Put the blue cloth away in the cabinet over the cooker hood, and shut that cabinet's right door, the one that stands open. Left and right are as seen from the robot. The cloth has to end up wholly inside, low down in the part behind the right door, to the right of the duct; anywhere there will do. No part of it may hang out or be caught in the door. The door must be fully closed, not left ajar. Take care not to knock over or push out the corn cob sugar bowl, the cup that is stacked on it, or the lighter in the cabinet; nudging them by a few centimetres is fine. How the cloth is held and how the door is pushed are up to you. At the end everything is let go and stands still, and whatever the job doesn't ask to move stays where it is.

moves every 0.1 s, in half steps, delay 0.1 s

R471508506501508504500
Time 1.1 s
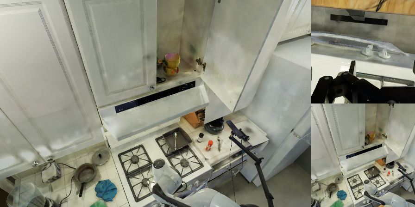C542 R521805356512599488419503441089e598708286

R441514513501516506500
R396526522502530512500
R363534529502540514500
R341538534500546516500
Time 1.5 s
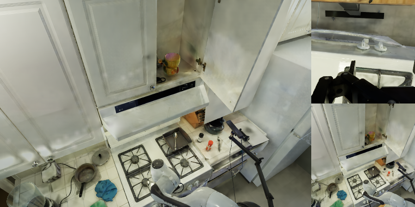C542 R513807358506599490415500448089e595706289

R332542538500550516500
R328542542498550516500
R328542542498550516500
R326542542496550517500
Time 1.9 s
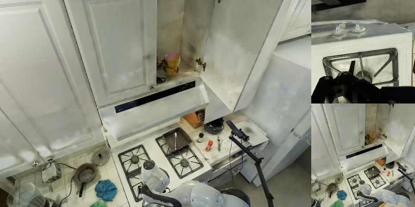C542 R490813363495600494405493468089e582702301

R326542542497552519500
R326542542497552519500
R327544544498550516500
R327544546500550516500
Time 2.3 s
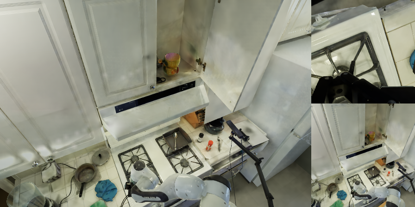C542 R465818368483599498402483492089e567701315

R325546547500550516500
R335544543498548516500
R342544540498544516500
R370538534498536514500
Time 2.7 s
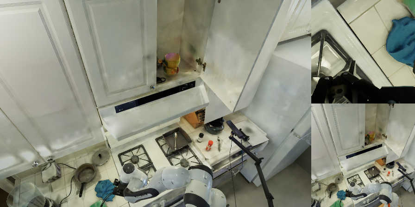C542 R442824374475597505404474515089e554706330

R393530530500530510500
R431520523499520506500
R460510516498512502500
R480502513500508502500
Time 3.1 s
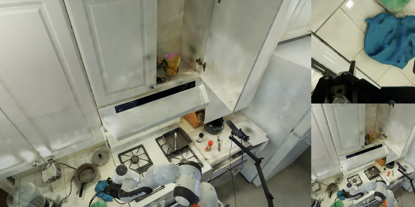C542 R428829377471595508409470527089e545712338

R490498512
R495498509
R495500507
R497502505
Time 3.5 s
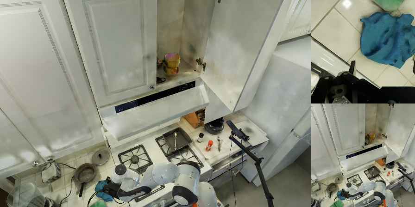C542 R427828378470595509409469529089e544713339

R498502502
hold
hold
hold
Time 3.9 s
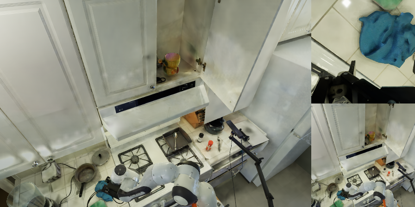C542 R426829378470595509410469530089e543713339

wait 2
R489520494500498498492
R478540487500496498492
R469566482500494500484
R465582481498494500490
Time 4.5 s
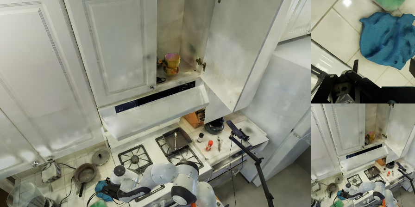C542 R425831377471595509409469528080e541714340

R468576487498496502492
R475570494
R480560499
R486550500
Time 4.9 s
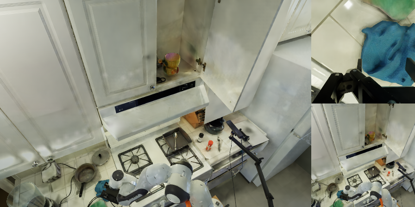C542 R422842374471595508409470527071e535719343

R490530501
R492524501
R494520501
R496518501
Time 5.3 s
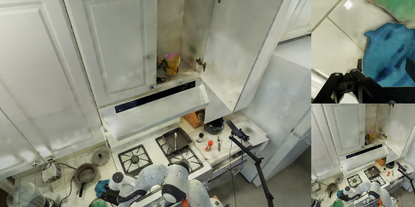C542 R421849374471595508409470527071e531723344

R496520501
R496518501
R496518501
R496518501
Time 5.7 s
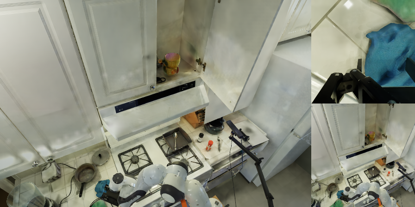C542 R421852374471595508409470527071e530724345

R496514501
R498508500500500500460
R498504500500500500460
R500506500500500500460
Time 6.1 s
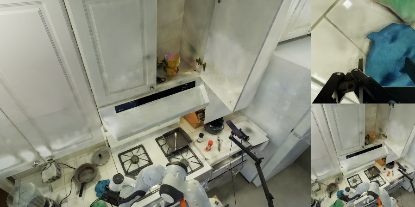C542 R420853375470595508409469526063e529725345

R508512497500500498460
R508512497500500498460
R508510497500500498460
R508510497498500498461
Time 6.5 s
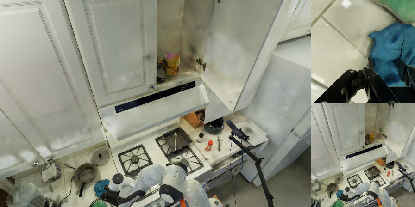C542 R419853375470595509409468526040e529726345

R508510497498500498462
R506508497498500498462
R506508497498500498462
R506508497
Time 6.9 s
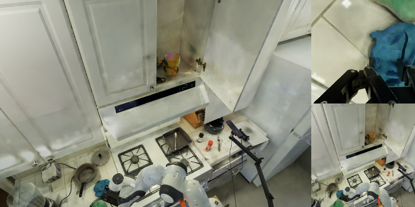C542 R419853375470595509409469526039e529726345

R506508497
R506508497
R506508497
R506508497
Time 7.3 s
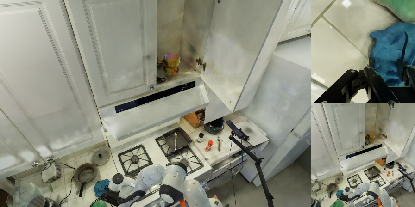C542 R419853375470595509409469526039e529725345

R506508497
R506508497
R506508497
R506508497
R506508497
R506508497
R506508497
R506508497
R506508497
R506508497
R506508497
R506508497
R507478495
R511450492
R515404490
R518360487
R529324490
R531352491
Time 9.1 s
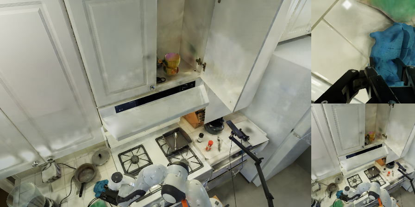C542 R419846374470595508409469528037e532722344

R545350491
R564356492507500503490
R578346496509506509490
R570378495509504507490
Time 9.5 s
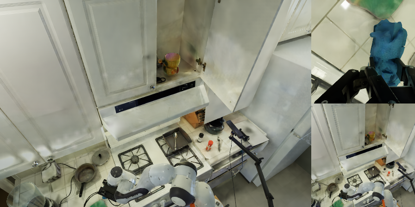C542 R422826375469595510410468529036e541714338

R589378497511506508490
R599374497514508510490
R612362503516510512490
R591388500514508510490
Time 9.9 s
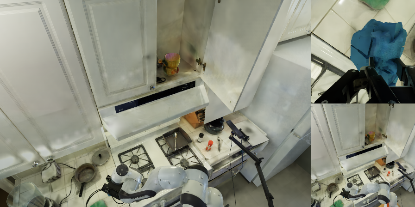C542 R430811376466593516413463532036e553706329

R595384502514508512490
R602380503514510514490
R610366508517510516490
R590392505514506512490
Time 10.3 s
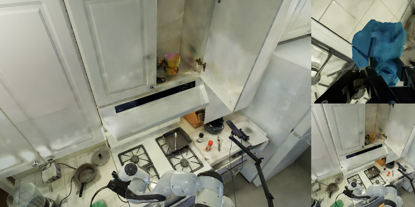C542 R441796378462590523417456535036e566702317

R596388504516508512490
R600384503516508512490
R610370506518512511490
R619360508518512513490
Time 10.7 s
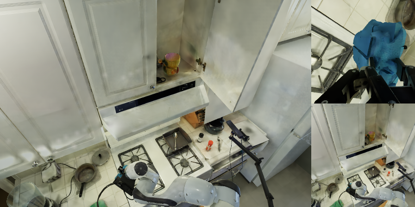C542 R450784380458586530422449536036e577701308

R595392500514508510490
R595394500516508510490
R597392501516508512490
R607378510518510513490
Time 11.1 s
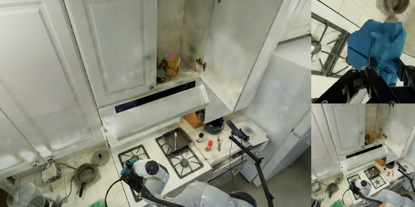C542 R462767382456581539427442537036e590703296

R615368513518512513490
R619364514520512513490
R619364514520512513490
R618368517520512513490
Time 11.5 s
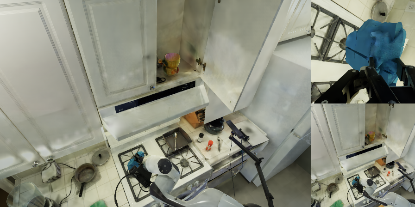C542 R475750386453574548434435538036e600708286

R616370519520514513490
R612372521520514513490
R611370524520514511490
R609366528522512511490
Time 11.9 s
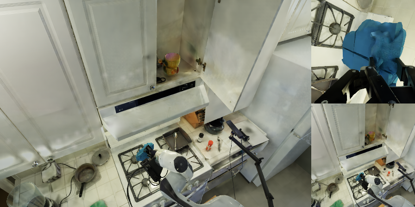C542 R492730392451565558445425537036e608716276

R608364532522512509490
R606364534522514509490
R604364535522514509490
R602364535522514509490
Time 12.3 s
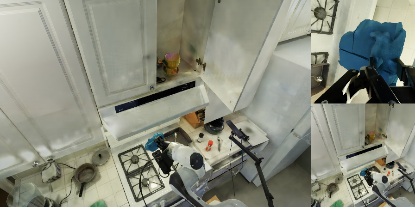C542 R507712398451556567454418535036e610720271

R602366535521514507490
R602364535521514507490
R602364535519514507490
R600362535520514509490
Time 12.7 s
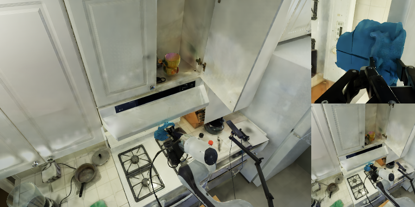C542 R522695405453546575463412531036e609721269

R598362536522514509490
R595362538521514507490
R593360542521516507490
R588356549522516509490
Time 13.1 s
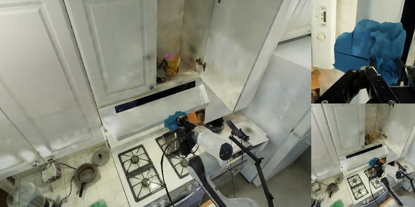C542 R535680410456538581471408528036e609720269

R587354556524516509490
R579354569524516509490
R573356578524516509490
R562358590524516509490
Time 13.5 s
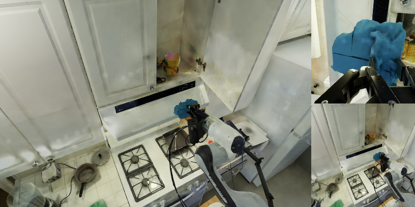C542 R550661420461527588482404521036e605716274

R553358599524516509490
R541362611524516509490
R532364619522516511490
R523368624522516513490
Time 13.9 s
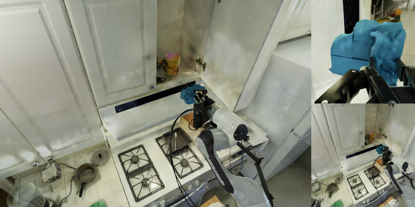C542 R559646435468517593489402514036e600709286

R519368627522516515490
R517368629522518515490
R517366629522518515490
R512392589518512511490
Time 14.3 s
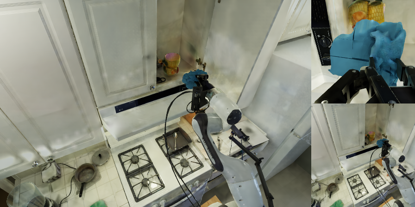C542 R562633454475508596496400507036e592702302

R508416551513508508490
R504436516511504504490
R507446493509502505490
R507454483509500503490
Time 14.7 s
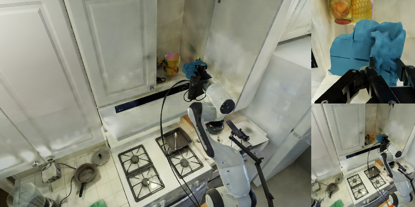C542 R562626465479504598499400503036e586701315

R507462483507498503490
R504472485
R501486492
R498496498
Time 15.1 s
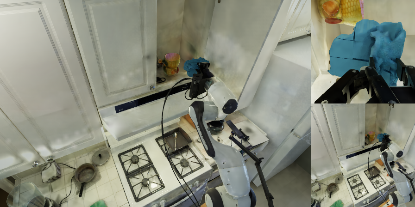C542 R564621463479500598502400500036e586701315

R496504501
R496506503
R498504502
hold
